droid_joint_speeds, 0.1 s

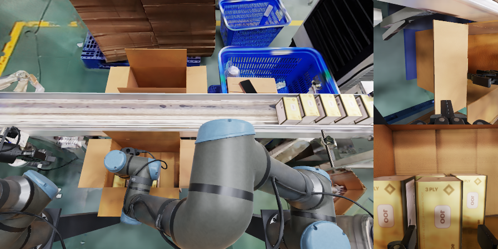R joints -9 -141 -94 -35 92 81, 232 155 -138, 0 0 -100, 0 -100 0, 75. L joints -33 -89 -145 -73 70 64, 271 478 29, 0 -67 -74, 0 -74 67, 0. Camera 99 -99 802, 40 0 -92, 1 -100 0

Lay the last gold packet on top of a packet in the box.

[-0.12, 0.70, -0.66, -0.04, 0.00, -0.12, 0.15, 0.00, 0.00, 0.00, 0.00, 0.00, 0.00, 1.00]
